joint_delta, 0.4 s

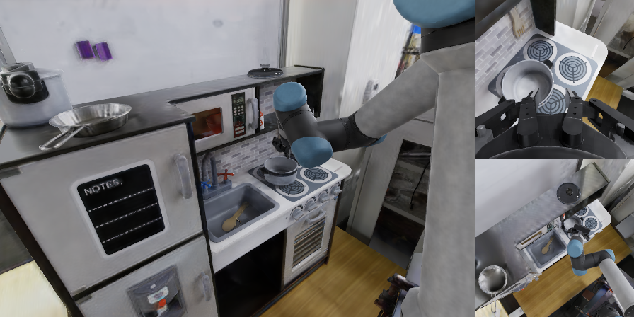R joints -204 -76 121 -165 -110 31, 553 -188 134, 28 -50 -82, -87 -50 0, 40. Camera 104 381 514, 71 -52 -48, -61 -79 -5

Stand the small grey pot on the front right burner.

R501518509476496504500
